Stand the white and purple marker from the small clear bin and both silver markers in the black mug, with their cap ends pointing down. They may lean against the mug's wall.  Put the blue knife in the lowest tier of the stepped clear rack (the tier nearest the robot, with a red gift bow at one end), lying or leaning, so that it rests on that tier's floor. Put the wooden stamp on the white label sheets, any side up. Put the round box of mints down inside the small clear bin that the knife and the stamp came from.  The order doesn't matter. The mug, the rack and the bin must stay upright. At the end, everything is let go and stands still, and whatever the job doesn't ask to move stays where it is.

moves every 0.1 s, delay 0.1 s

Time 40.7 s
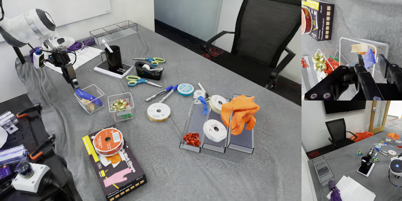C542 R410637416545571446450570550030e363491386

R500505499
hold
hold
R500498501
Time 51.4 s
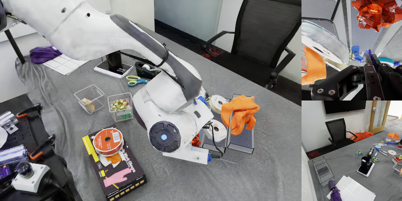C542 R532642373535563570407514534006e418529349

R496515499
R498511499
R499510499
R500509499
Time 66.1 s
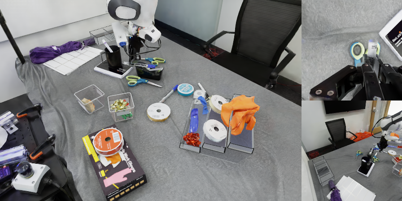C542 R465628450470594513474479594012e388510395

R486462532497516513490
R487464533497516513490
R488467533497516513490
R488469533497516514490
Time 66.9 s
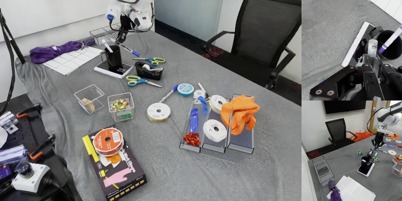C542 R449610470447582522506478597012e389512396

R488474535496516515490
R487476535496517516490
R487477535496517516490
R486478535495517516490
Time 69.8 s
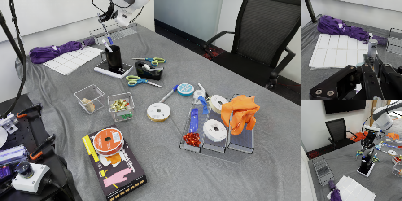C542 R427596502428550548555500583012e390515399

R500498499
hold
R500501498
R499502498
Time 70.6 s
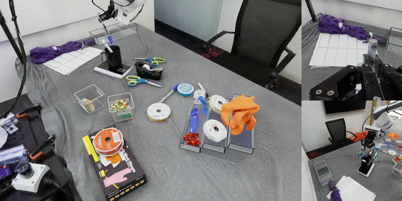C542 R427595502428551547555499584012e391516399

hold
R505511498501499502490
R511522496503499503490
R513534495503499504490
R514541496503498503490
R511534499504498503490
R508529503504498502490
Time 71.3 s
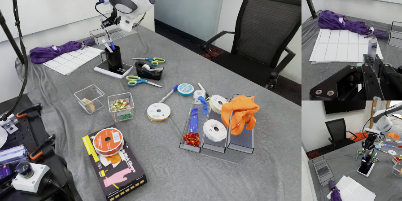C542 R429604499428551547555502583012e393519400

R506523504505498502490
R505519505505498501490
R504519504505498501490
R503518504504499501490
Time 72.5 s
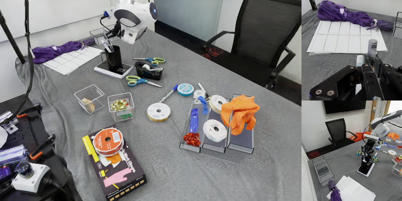C542 R430616499426550546554502584012e397527402

R505504505504500500490
R504503505504500500490
R504503504504500501490
R503503503503500501490
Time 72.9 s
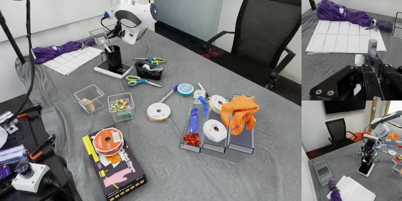C542 R431617499426549546553501585012e397528402

R502501503
R500499502
R499497502
R498497500
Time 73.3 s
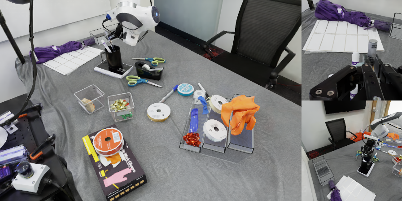C542 R432618500426548547554499584012e399530402

R498498499
R498499498
R498499498
R498499498
R498499499
hold
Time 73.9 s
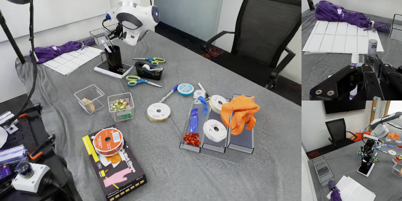C542 R432617501426548547553499585012e399530402

R499500499500500500518
R500500499500500500518
R500500499500501500518
R500500499500501500510
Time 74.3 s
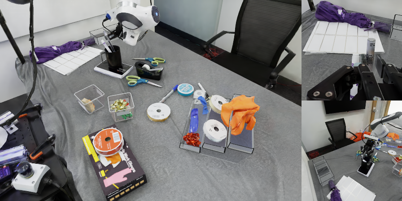C542 R432617501426547547553499585025e399530402

hold
hold
hold
hold
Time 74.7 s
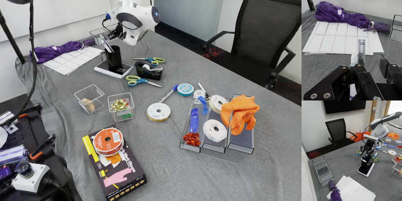C542 R432617500426547548554499584030e399530402

hold
hold
hold
hold
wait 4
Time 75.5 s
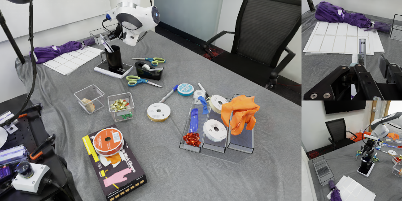C542 R432617500426547548554499584030e398530402

hold
hold
hold
hold
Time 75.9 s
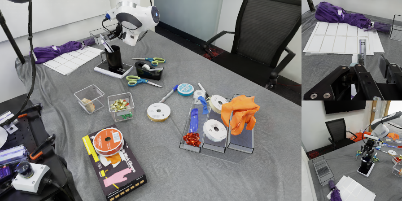C542 R432617500426547548554499584030e398529402

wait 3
R507491495
R515481489500499499500
R524481478500495495506
R530484469501491492506
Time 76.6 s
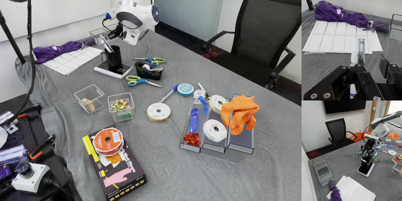C542 R434615499427548549555498584030e398529401

R531495461501486488500
R530506457501483485500
R528514456501482484500
R527517457501481483500
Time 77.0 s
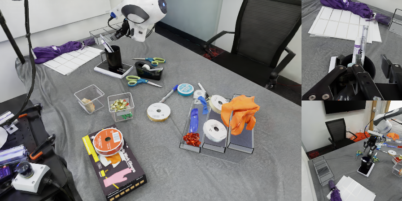C542 R443614490430557544546488588036e400527399

R527517458501480483500
R528517458501480482500
R530518458501481482500
R531518459501482481500
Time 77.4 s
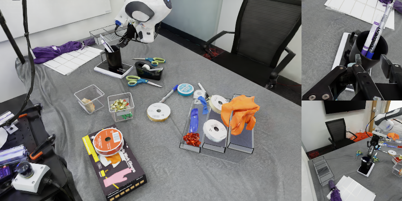C542 R451619479435568534527479594036e401527398

R532518459501482481500
R530518458501482481500
R528518457501482481500
R527518456501483481500
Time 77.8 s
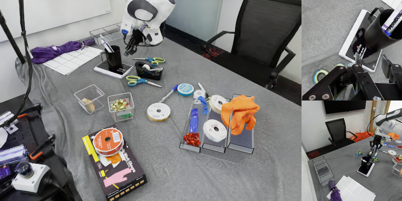C542 R461624468444579526506472596036e401526397

R526517456501483481500
R525516455501482481500
R524516455500482481500
R523515456500482482500
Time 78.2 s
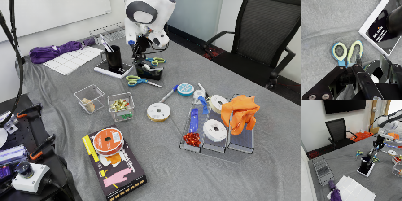C542 R472630456459589521482469594036e400522395

R522516457500482482500
R523516457501482482500
R523516457501482481500
R523515457501482481500
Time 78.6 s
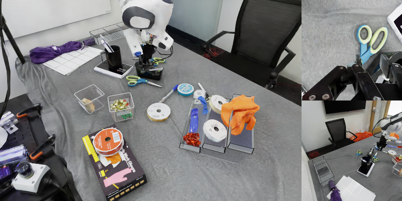C542 R479635446472594519465471589036e398519393

R523515457501482482500
R522514457501482482500
R523514458501482482500
R523514459501482482500
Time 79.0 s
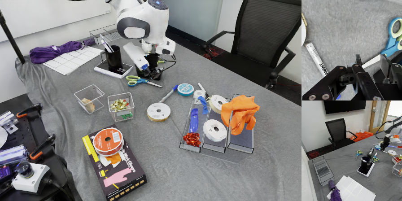C542 R488640435489598519446478581036e398516390

R514509473501486488500
R513508478501487490500
R513506483502488490500
R514506485503489490500
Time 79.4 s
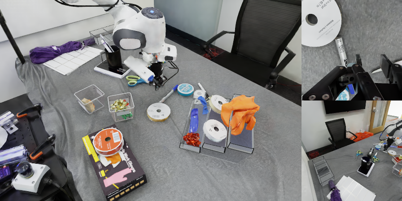C542 R494644424501598518433487573036e399514387

R510505489503491493500
R509505491503493494500
R508503494503493494500
R508503496503494495500
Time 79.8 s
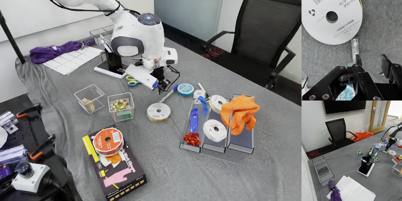C542 R498646419508598519426493567036e400514385

R507503497503495496500
R507502498503495496500
R507502498503495496500
R507503498503495496500
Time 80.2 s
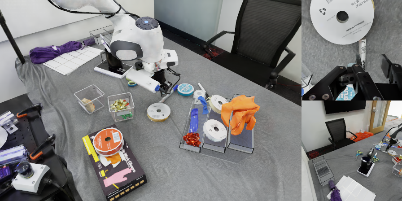C542 R500647416511597520423496564036e401514383

R506503499503496497500
R505502501503497498500
R504501503503498499500
R503501505503498499500
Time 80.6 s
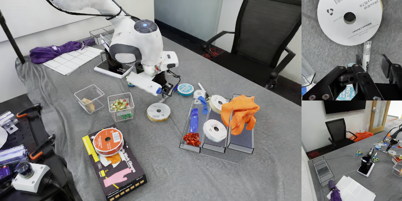C542 R501647415514597521421498562036e402514382

R502500505
R502500505
R502500505
R502500504
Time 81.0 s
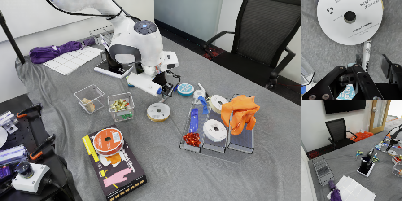C542 R501648415514596522421497561036e402514381

R503500502
R503499502
R503499502
R502499502
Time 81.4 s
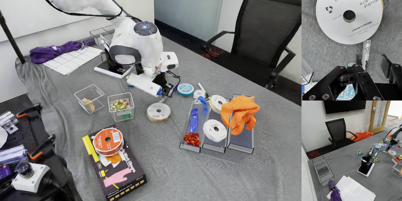C542 R501648415514596524420497560036e403514380

R502500502
hold
hold
hold
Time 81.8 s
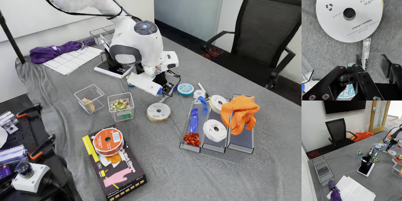C542 R502647416514596524420497560036e403515380

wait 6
R502511503500502501500
R503519505500503501500
R503521506500503500500
R504522507
R506520506
R507517506
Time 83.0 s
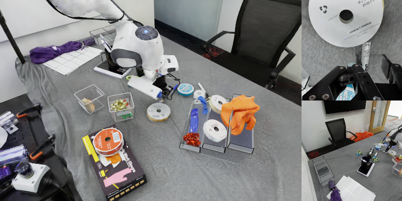C542 R501652417513596524421496561036e405518381

R507514505
R507510503
R506509503
R506509503
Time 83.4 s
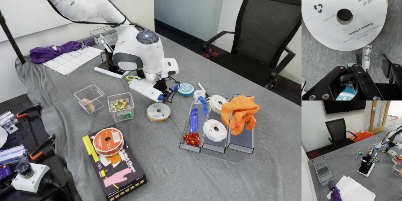C542 R502656418513596524421496561036e406521382

R506510503
R506510503
R506508502
R506505501
